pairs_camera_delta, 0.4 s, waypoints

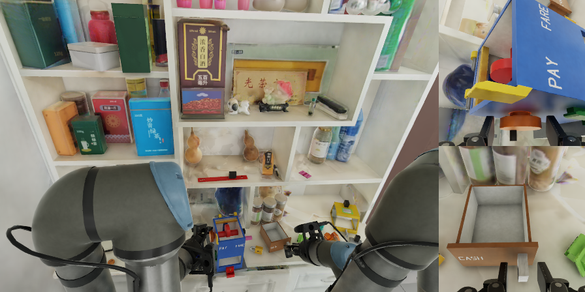R 275 389 905, -22 29 93, 96 -11 27, 33. L -33 318 822, 43 -2 90, 7 100 -1, 56. Camera 817, 3 -87 -50

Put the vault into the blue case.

R: position x=-1 y=+3 z=+7 rotation rx=+0.0 ry=+0.0 rz=+0.1 grip=+1 | L: position x=+0 y=+0 z=+0 rotation rx=+0.1 ry=+0.0 rz=+0.0 grip=+1
